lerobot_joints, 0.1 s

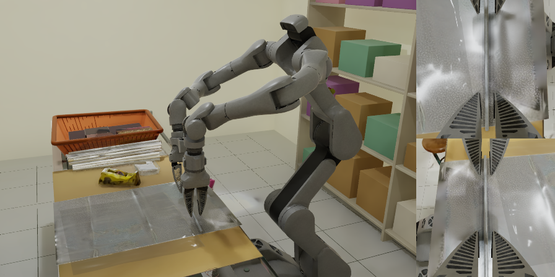R joints 5 -30 -71 -97 13 -57 53, 499 50 45, 3 41 -91, 100 -6 0, 27. L joints -35 50 108 -100 -16 45 -59, 508 230 40, -1 0 -100, -100 4 1, 27. Base. Camera 900 1572 841, -29 -89 -34, -95 31 0
{"right_j1.pos": 5.0, "right_j2.pos": -30.5, "right_j3.pos": -71.3, "right_j4.pos": -96.9, "right_j5.pos": 13.3, "right_j6.pos": -56.7, "right_j7.pos": 53.1, "right_grip.pos": 22, "left_j1.pos": -34.9, "left_j2.pos": 50.1, "left_j3.pos": 108.4, "left_j4.pos": -99.7, "left_j5.pos": -15.7, "left_j6.pos": 44.7, "left_j7.pos": -59.1, "left_grip.pos": 23, "forward.pos": 0.0, "left.pos": 0.0, "turn_left.pos": 0.0}

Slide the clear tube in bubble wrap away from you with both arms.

{"right_j1.pos": 4.8, "right_j2.pos": -30.5, "right_j3.pos": -71.3, "right_j4.pos": -96.9, "right_j5.pos": 13.2, "right_j6.pos": -56.6, "right_j7.pos": 52.9, "right_grip.pos": 24, "left_j1.pos": -35.8, "left_j2.pos": 49.7, "left_j3.pos": 109.4, "left_j4.pos": -99.4, "left_j5.pos": -16.6, "left_j6.pos": 44.4, "left_j7.pos": -58.3, "left_grip.pos": 23, "forward.pos": -0.1, "left.pos": -0.1, "turn_left.pos": 0.0}
